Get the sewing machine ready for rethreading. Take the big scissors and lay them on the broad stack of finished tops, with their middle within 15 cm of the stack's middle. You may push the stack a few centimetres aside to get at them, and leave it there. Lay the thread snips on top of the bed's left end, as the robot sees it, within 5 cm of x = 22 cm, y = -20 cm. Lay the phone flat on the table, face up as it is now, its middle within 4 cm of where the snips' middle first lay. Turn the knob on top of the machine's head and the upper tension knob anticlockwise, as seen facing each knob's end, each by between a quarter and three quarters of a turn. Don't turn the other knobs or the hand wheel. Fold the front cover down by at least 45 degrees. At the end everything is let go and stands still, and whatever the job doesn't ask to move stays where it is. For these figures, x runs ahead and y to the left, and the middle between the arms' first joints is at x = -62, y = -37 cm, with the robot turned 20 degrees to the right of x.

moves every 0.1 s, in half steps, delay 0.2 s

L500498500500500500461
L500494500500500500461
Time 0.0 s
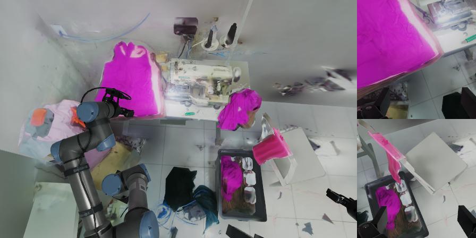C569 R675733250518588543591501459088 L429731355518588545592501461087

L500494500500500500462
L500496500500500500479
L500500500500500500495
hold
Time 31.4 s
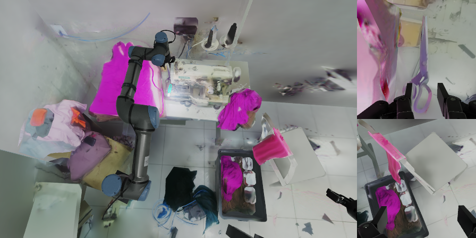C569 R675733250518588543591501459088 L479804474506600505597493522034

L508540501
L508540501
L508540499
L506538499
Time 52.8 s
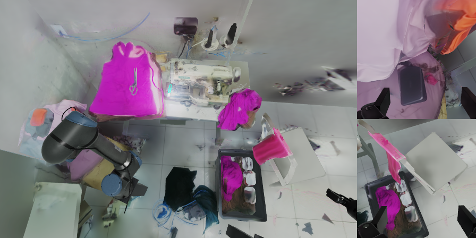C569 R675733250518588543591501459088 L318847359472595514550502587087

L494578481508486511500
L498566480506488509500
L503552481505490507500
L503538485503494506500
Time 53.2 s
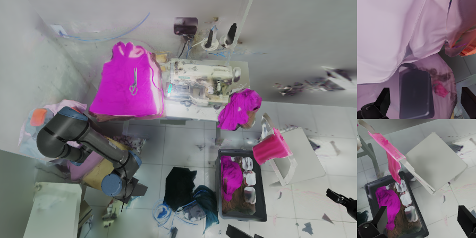C569 R675733250518588543591501459088 L316863356463592516542501591087

L502524489
L501510494
hold
hold
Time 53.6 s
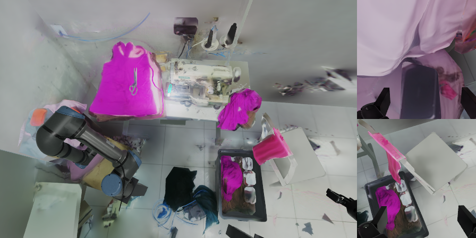C569 R675733250518588543591501459088 L317869354460590516538501592087

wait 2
L496512499
L496524499
L494534499
L496534499
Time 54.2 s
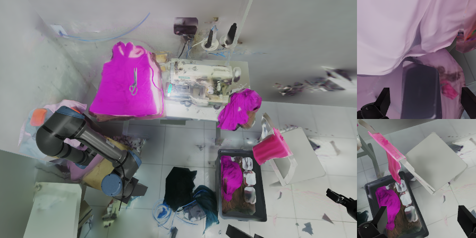C569 R675733250518588543591501459088 L316870354460590516538501592087

L494534499
L496534499
L494534499
L496530499
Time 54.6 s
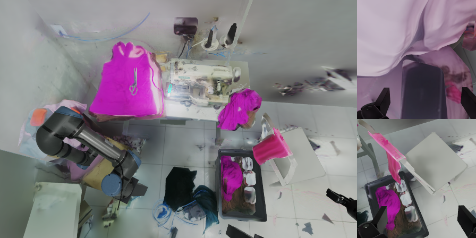C569 R675733250518588543591501459088 L315877354460590516538501592087

L498522500
L500514500
L500508500
L500506500
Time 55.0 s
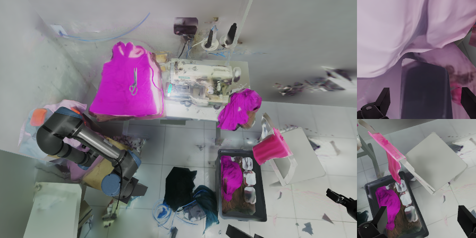C569 R675733250518588543591501459088 L315881353460590516538501592087

L500504502500498500460
L500504502500498500460
L500502500500498500460
L502502500500500500460
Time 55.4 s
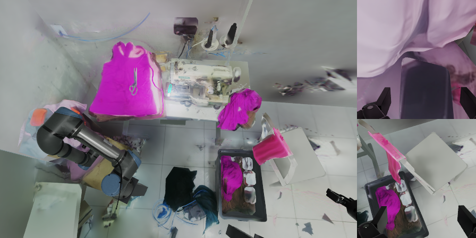C569 R675733250518588543591501459088 L315881354460590516538501593080

L502502500500500500460
L502502500500500500460
hold
hold
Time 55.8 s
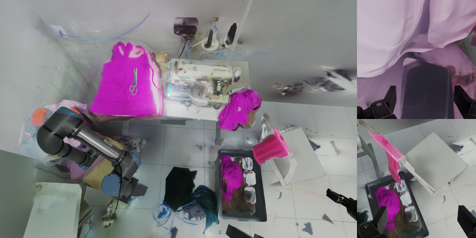C569 R675733250518588543591501459088 L315881354459590516537501593074

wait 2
L510458500
L520416500
L540386499500508500490
L552392496500514500490
L566400494500518500490
